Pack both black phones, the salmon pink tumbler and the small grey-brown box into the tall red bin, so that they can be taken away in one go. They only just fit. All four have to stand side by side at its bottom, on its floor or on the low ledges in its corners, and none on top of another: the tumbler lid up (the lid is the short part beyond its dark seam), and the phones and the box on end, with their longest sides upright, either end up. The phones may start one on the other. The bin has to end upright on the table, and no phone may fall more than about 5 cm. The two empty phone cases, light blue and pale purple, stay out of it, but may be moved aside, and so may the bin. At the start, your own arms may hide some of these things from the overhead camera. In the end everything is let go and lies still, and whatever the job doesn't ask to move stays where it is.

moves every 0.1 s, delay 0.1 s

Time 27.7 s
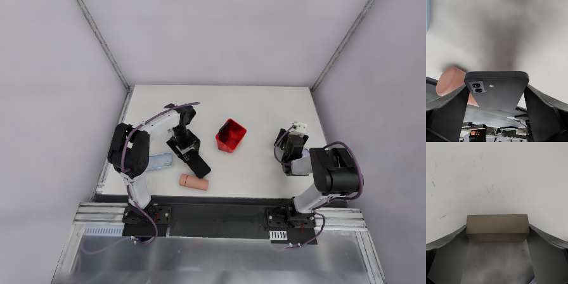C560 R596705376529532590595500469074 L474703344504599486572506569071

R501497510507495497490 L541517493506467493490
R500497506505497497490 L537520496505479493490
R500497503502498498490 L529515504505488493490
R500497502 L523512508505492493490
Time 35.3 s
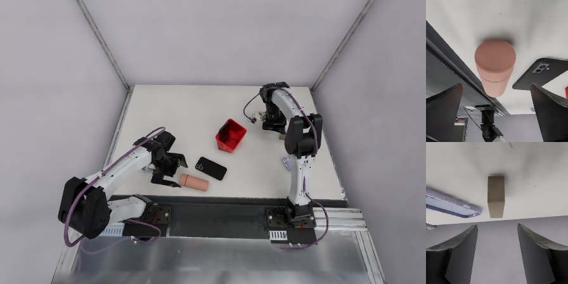C560 R587695380534594491524500597055 L466700319518598496522500597090

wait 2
R501509501 L501509500500501500500
R501516500 L501516500500502500500
R502522500 L502520501500503499500
R502521499 L502515503500503499500
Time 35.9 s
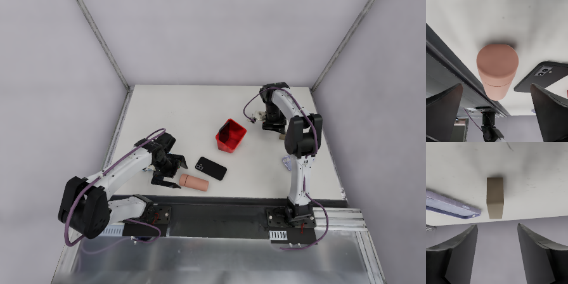C560 R587697380534594491524500597055 L465703318517598495523501597090

R502519501 L503513505501503499500
R502517502 L503511504501503499500
R502517500 L502512502
R502517499 L502512502
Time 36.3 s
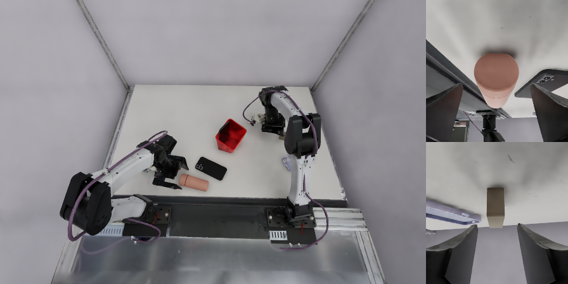C560 R587701380534594492524500597055 L466706318518598495524500597090

R502517499 L502512502
R502517500 L502511502
R502516499 L501510502
R502513499 L501507502
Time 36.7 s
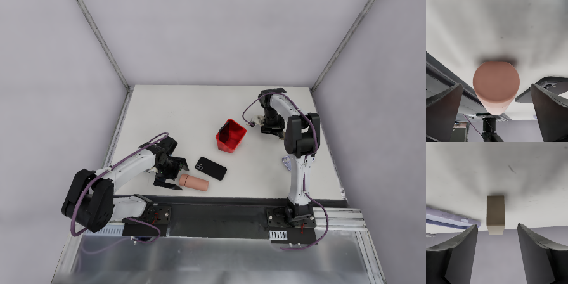C560 R587704381534594492524500597055 L466709318518598495524500597090

R502509498 L501505502
R502507499 L501503501
R502506498 L501503500
R503506497 L501503499
